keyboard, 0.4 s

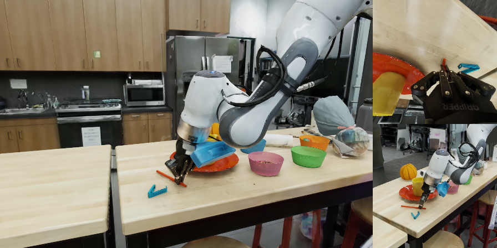R -24 319 637, -23 94 25, -74 0 -67, 9. Camera 337, 0 22 98, 100 1 0

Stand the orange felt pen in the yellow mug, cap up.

> d10 r89 w18 k13 e12 l9 x9
